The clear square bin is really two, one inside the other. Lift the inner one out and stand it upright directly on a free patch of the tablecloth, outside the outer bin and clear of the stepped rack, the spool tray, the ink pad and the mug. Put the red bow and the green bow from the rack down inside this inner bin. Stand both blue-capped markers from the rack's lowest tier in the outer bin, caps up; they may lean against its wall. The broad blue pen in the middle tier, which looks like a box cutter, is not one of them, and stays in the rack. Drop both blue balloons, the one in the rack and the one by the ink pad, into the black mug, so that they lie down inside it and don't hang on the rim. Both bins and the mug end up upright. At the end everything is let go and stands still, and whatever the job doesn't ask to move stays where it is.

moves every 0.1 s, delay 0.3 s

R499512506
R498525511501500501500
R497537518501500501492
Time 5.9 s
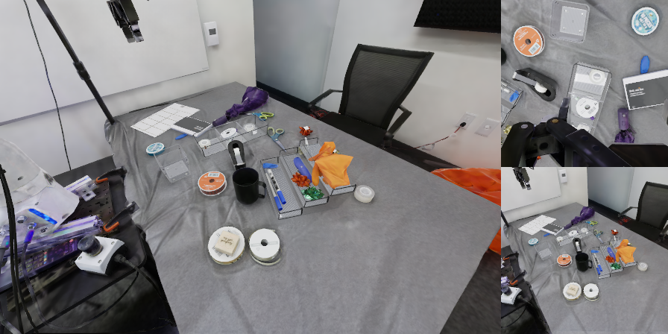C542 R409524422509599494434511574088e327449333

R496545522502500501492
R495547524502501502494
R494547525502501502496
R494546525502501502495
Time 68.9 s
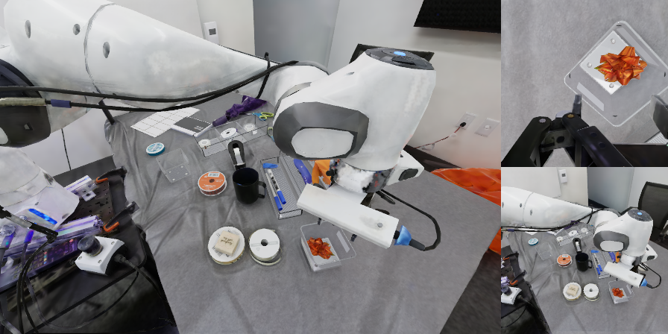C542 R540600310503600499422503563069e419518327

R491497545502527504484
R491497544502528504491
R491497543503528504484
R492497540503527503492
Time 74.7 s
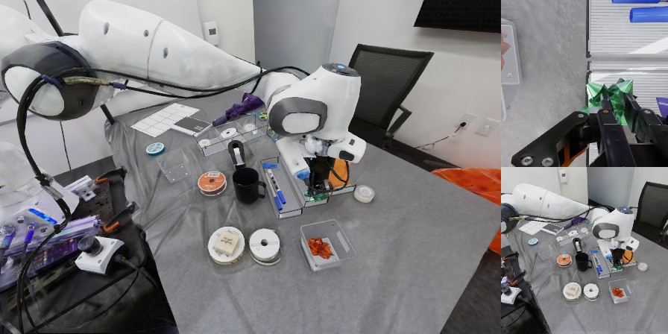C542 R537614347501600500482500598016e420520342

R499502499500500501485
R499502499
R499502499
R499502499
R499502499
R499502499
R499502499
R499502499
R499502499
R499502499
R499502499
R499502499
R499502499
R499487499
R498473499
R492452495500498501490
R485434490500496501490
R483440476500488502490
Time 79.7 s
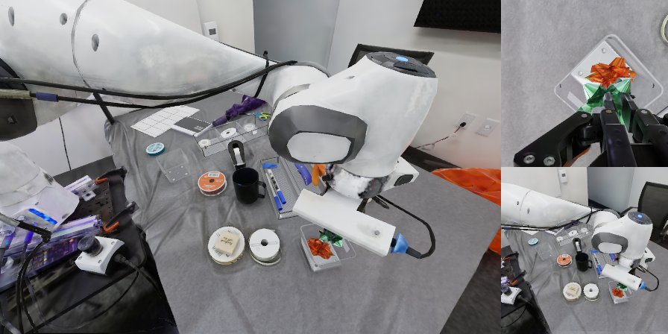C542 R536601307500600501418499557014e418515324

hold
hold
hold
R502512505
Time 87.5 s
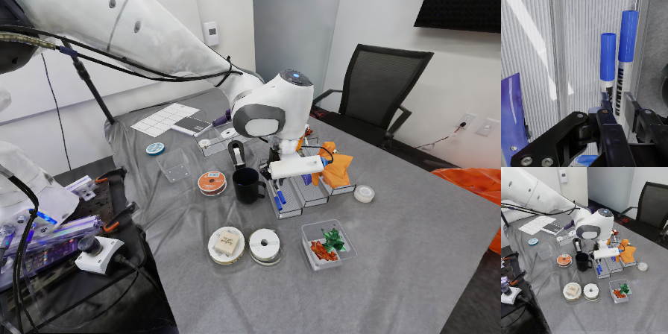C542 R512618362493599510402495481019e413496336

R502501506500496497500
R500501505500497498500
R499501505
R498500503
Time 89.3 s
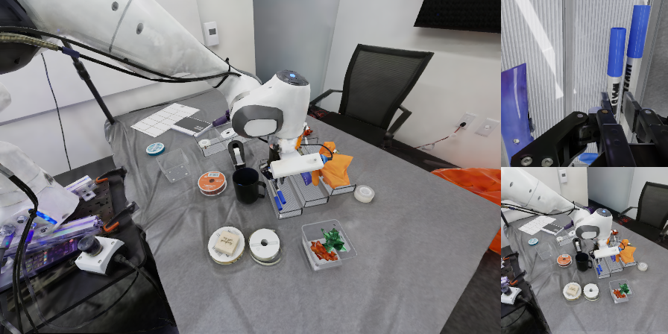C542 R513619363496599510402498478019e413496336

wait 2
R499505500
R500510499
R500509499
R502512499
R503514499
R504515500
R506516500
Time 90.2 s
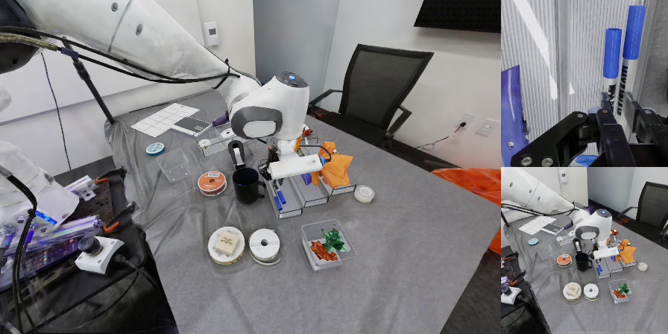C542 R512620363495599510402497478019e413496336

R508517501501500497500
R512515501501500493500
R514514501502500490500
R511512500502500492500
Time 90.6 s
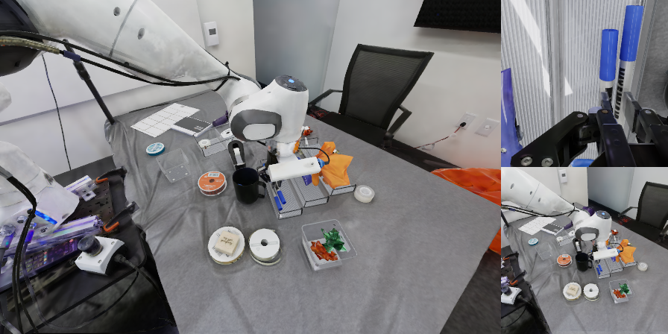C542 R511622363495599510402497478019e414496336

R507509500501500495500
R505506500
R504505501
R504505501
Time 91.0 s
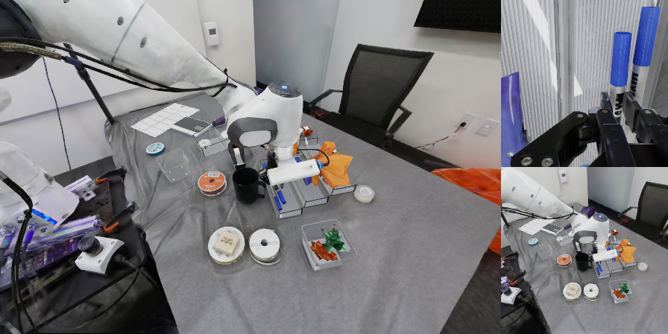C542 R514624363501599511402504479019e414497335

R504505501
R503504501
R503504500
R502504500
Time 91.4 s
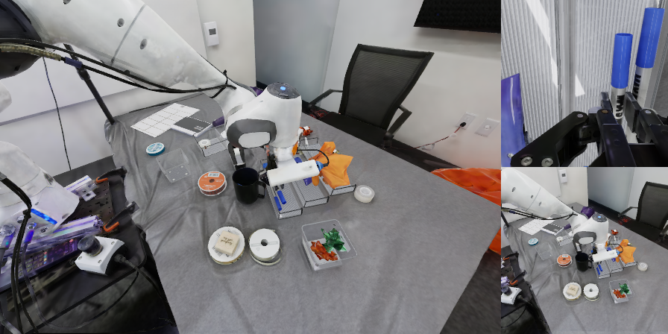C542 R514624363502599511402505479019e414497335

R502503500
R502502500
R502501500
hold
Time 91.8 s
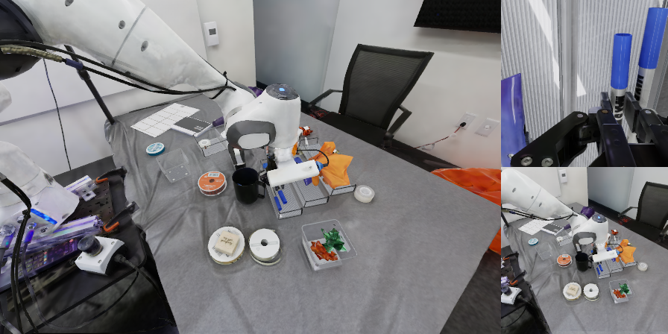C542 R514625363503599511403506478019e414497335

hold
hold
hold
hold
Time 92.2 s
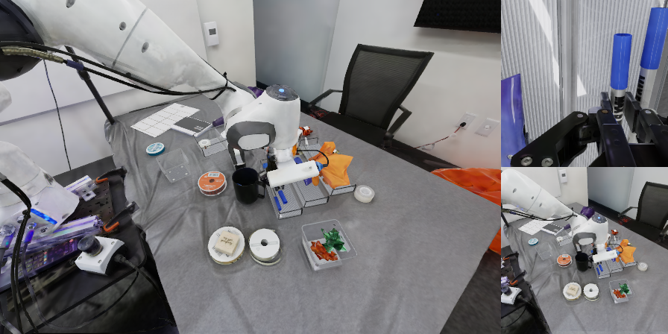C542 R514625363503599511403506478019e414497335

hold
hold
hold
R500499500500500500481
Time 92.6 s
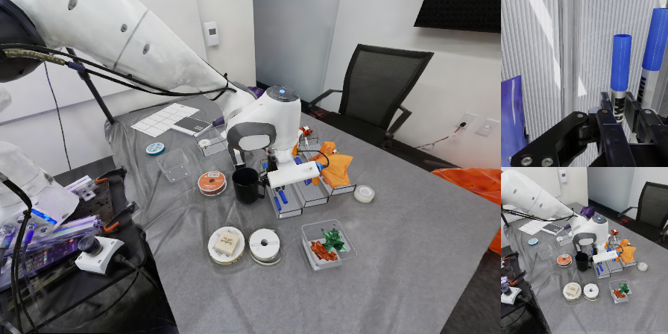C542 R515626363503599511403506478019e414498335

R500499500500500500481
R500499500500500501484
R499499500500500501487
R498500500500500501487
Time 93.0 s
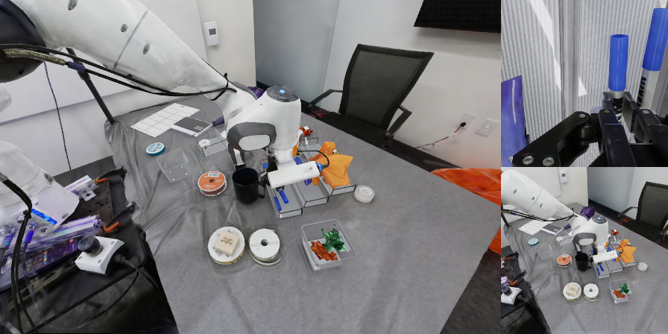C542 R515626363504599511403506478014e414498335

R498500500500500501487
R498500500
hold
hold
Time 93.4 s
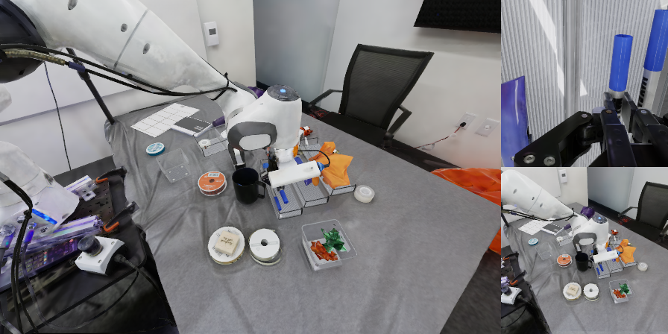C542 R515625363503599511403506478013e414498335

hold
hold
hold
hold
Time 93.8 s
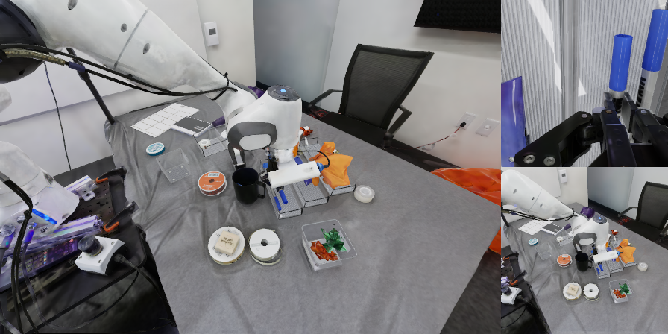C542 R515625363503599511402505478013e414497335

hold
R500486501
R500472501
R497453501
R493439501
R482428502499500500490
R470424502498500500490
R455438504494500498490
R444453505490500497490
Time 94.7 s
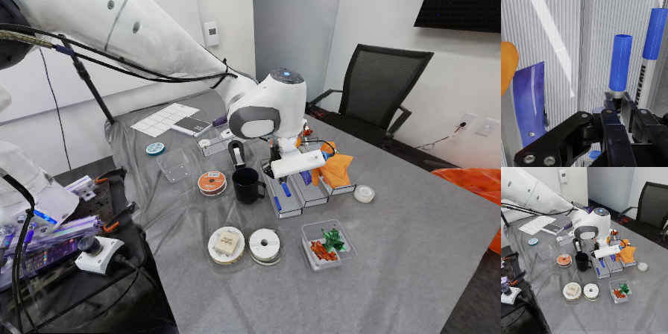C542 R517612364504599511403506477013e411491336

R437467505487500496490
R436479505484500494490
R438484503482499492490
R444488501483500491490
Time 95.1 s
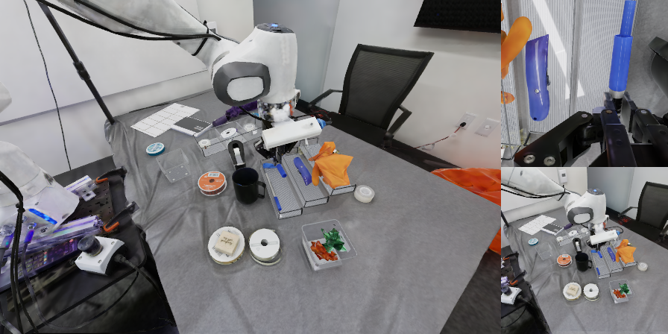C542 R508596366505600504404505474013e401478338

R445488501483499490490
R445487501483499489490
R451487501486499490490
R450487503486499490490
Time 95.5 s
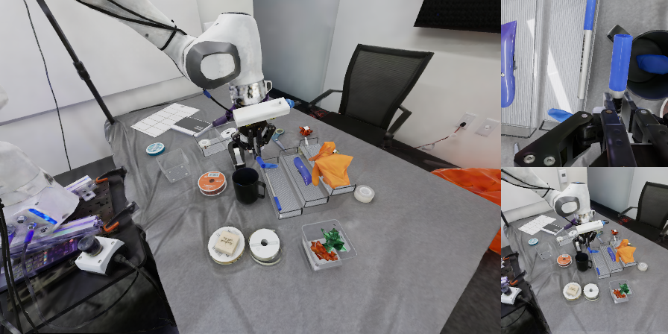C542 R493593369510598486405505469013e391467344

R449486504485498489490
R453488502487499490490
R449487503485499491490
R447486502484499491490
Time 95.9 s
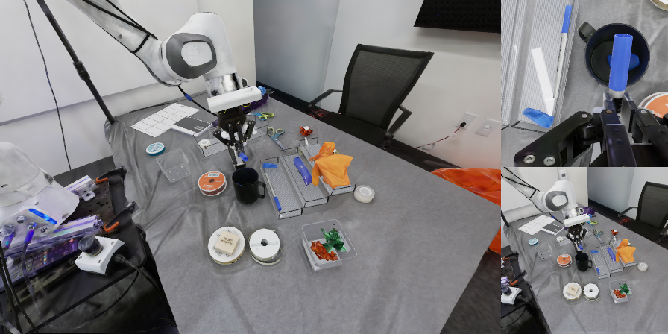C542 R481591370519593469407507465013e382461349

R453486501486499492490
R451486502485498491490
R450486502484498491490
R454488502486498492490
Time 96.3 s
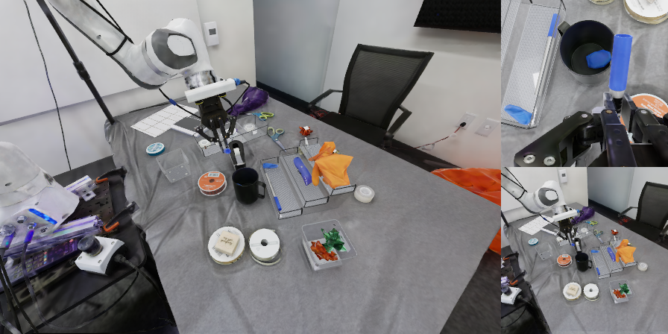C542 R469589373526585455408508461013e375458352

R452488504485498491490
R451487504484497491490
R456488502486497491490
R454488503486497491490
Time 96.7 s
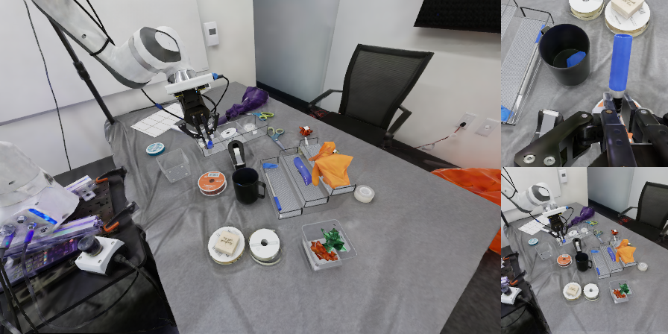C542 R457586375533575442410506457013e369456355

R453488503485497490490
R458489502486497491490
R456489503485496491490
R455490504484496491490
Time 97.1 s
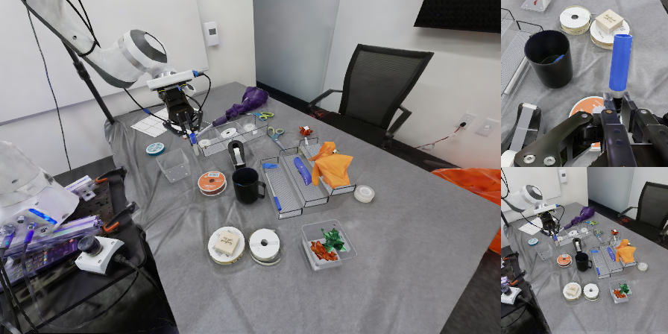C542 R444584377539562432412504454013e365455359

R458493503486496492490
R459496504487497492490
R463499503488498493490
R466500501490499494490
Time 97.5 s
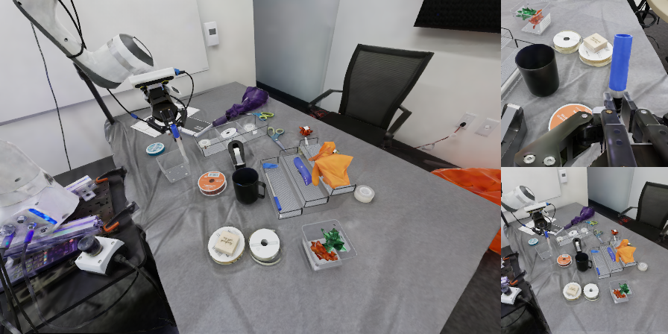C542 R432579379546546424414503449013e363456363

R470501500492499495490
R476501500494500496490
R482505499496501497490
R486508498498501497490
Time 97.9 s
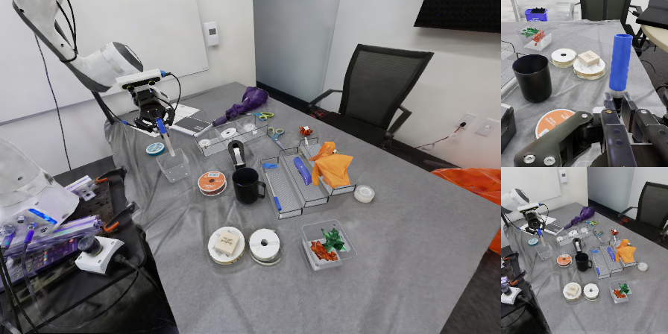C542 R423578380552534421416501445013e363458368

R488511498499502498490
R489512498499502498490
R490511499
R490511499499501498490
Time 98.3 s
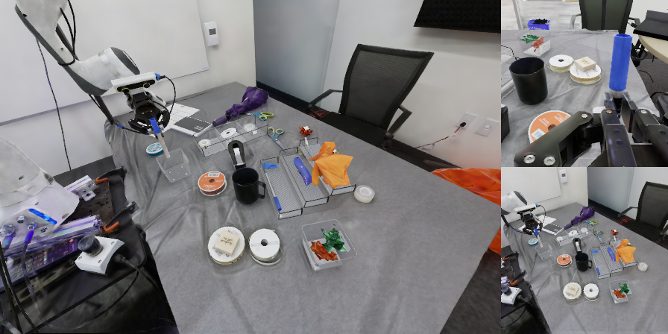C542 R420579380553529421417500444013e364459371

R491509500
R492507500
R493504500
R494503499
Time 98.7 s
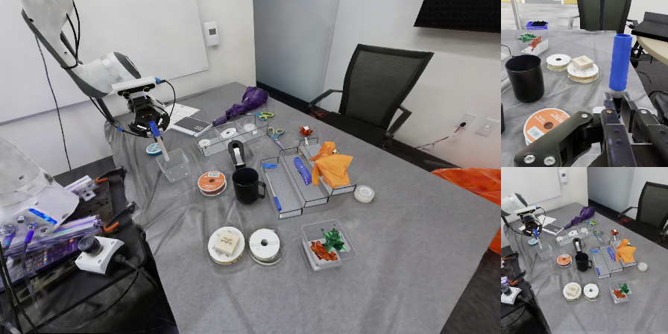C542 R418581380553528420417499445013e365461373

R495502499
R495501499
R495501499
R496501499
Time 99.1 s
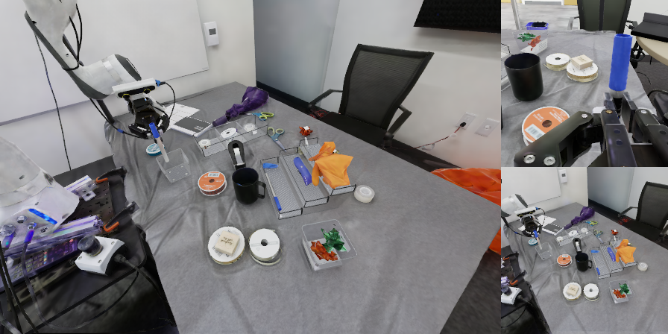C542 R418582380553527420417499445013e366462374

R497501498
R498501498
R499500498
hold
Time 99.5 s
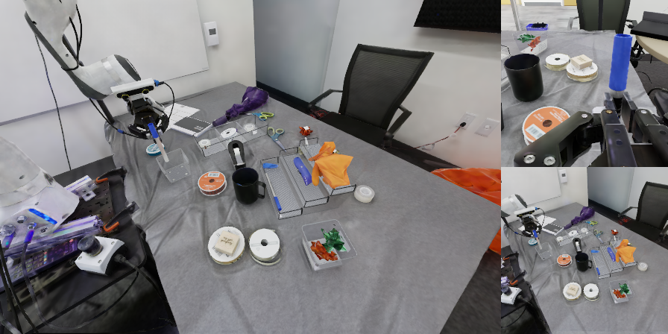C542 R417582381553527420416501445013e366462374

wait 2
R501513497
R503526496
R504525497
R507531498
R510533500
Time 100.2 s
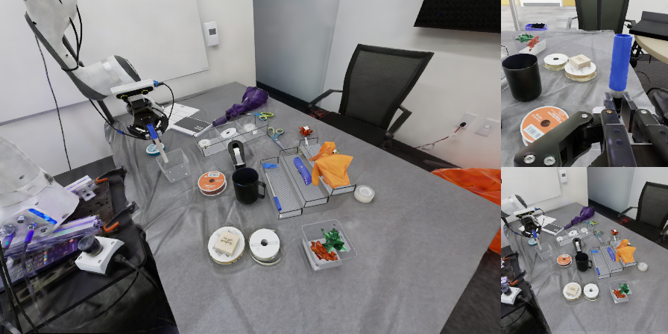C542 R416584380552527419416501446013e367463375

R512533502
R511530503
R511527504
R510524504
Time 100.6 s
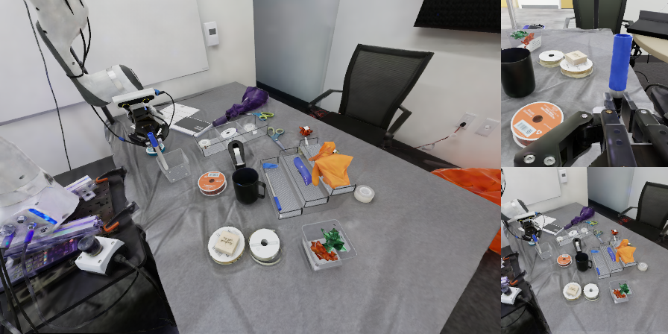C542 R416591377552525419416500446013e371467379

R510522504
R510520503
R510519503
R509518503
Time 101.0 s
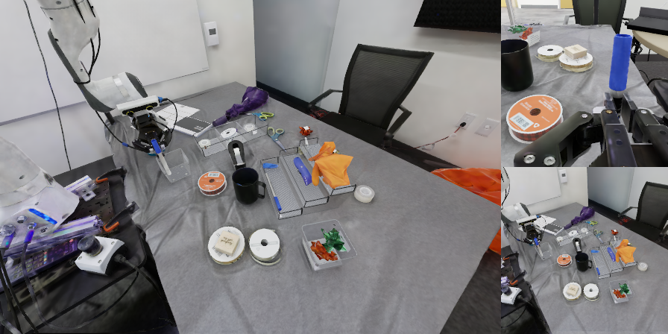C542 R416596377552525418416500446013e374470382

R509518502
R509516503
R509514503
R509512504
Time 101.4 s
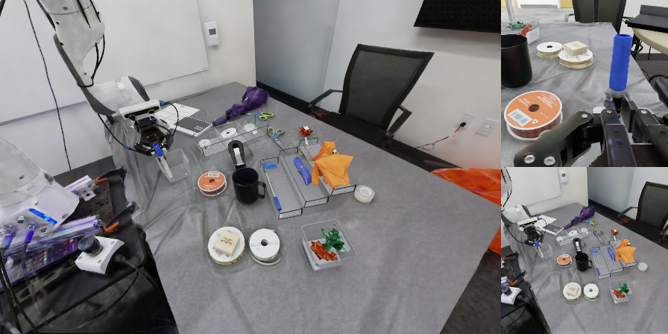C542 R416598376552525418416500446013e375472383

R508510505
R508509505503499501490
R508509505503499501490
R507507503
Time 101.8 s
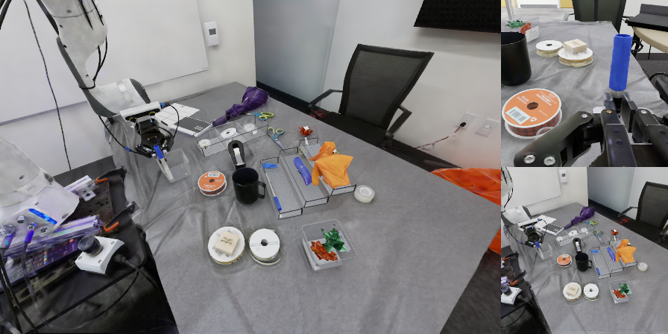C542 R417600376552525418416500446013e376473383

R505505502
R502503501
hold
hold
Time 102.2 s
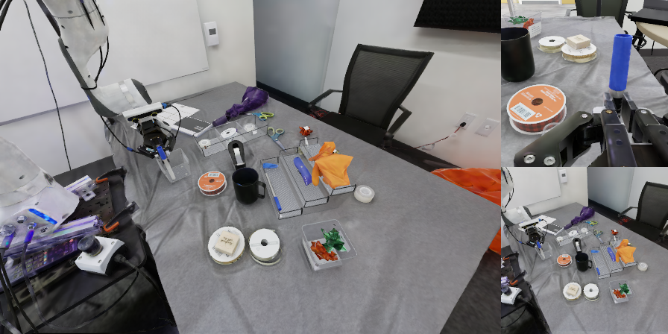C542 R419602377552527419416501446013e377474384

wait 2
R500501500
R500504500
R500504500499499500515
R500503500499499500516
R500502500500500500515
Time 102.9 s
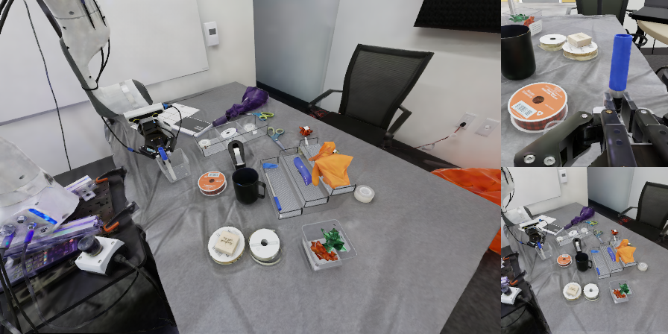C542 R419602377552528419416501446013e377474384

R500501500500500499507
hold
hold
hold
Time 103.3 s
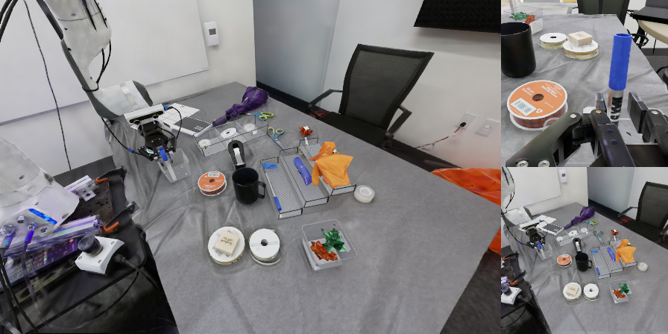C542 R419603377553527420416500445028e377475384

hold
hold
hold
hold
hold
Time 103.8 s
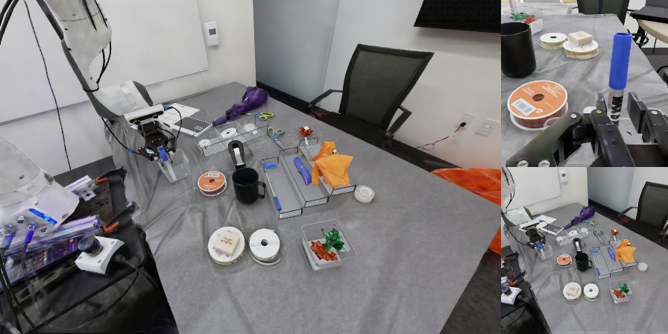C542 R419603377553527420416501445028e377475384

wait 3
R492494511
R485490523
R486469529
R489449529
R501431522500503501500
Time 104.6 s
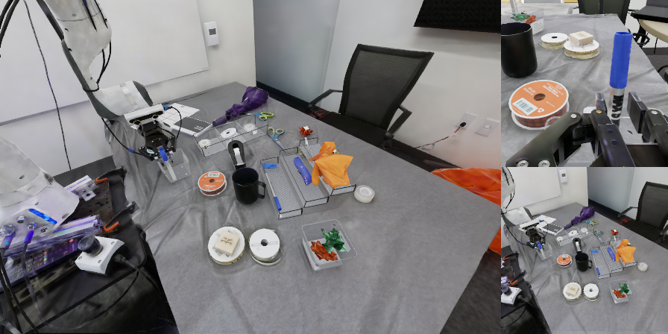C542 R418603379554528420417502444028e376474385

R512419514501504501500
R525431505506510500500
R533448498510514499500
R527468494509514500500
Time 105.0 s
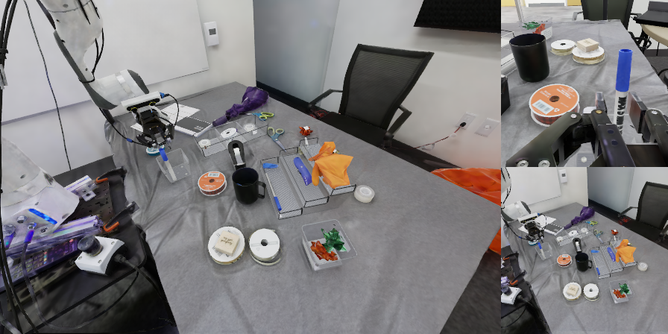C542 R418590388554526420417504445028e372470382

R529486492511516500500
R529499494513517499500
R532506497516519498500
R535508498518521497500
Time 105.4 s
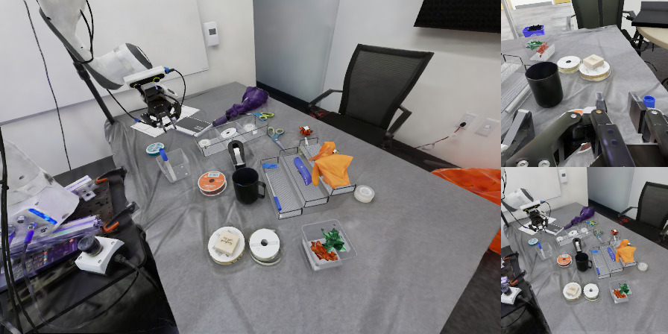C542 R428577389546532417411513455028e369463375

R536509500519522496500
R535511501519522496500
R534511503519522495500
R533512504519522495500
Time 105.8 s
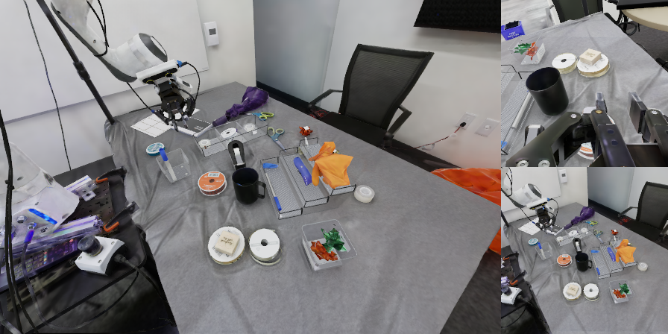C542 R439577388533543416406522474028e373464372

R533512504520522495500
R533511504520522495500
R533511504520522495500
R533510505520522495500
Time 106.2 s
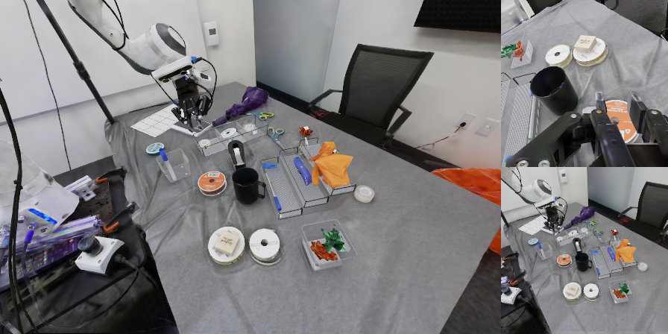C542 R450578387519556419405531498028e378465369

R533510506520522495500
R534510506519522495500
R534510506519522495500
R535510506519522494500
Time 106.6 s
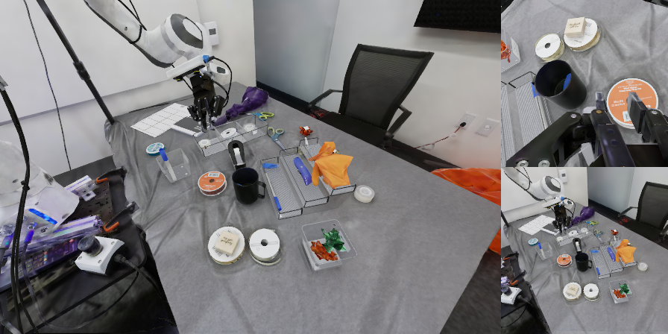C542 R461580387508569428410535524028e383467367

R535510507520521494500
R536509507520521494500
R536508507520521494500
R537508507519521494500
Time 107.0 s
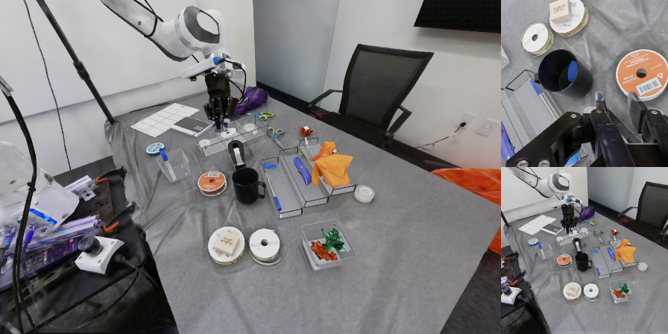C542 R471582387499580440420535548028e388470364

R538508507519521494500
R539508507520521494500
R540508507520521494500
R542507506520521494500
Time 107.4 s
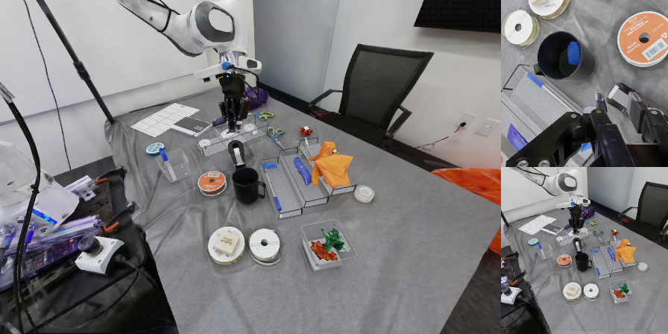C542 R481583388494590456434529569028e392472360

R543507506519521494500
R544507506519521494500
R546507507520521494500
R548507507520521494500
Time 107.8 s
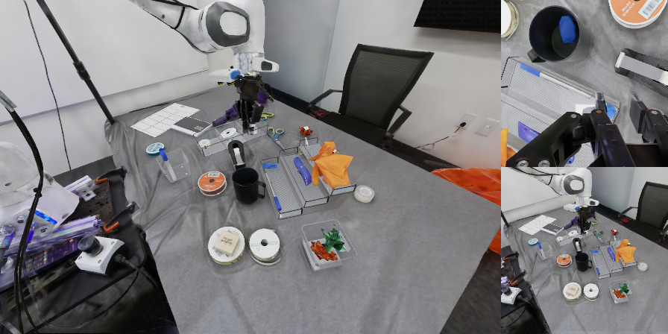C542 R493585388494597475452519586028e397475357

R544518506517518494500
R539529506515516495500
R531535507512513496500
R521540507509508498500
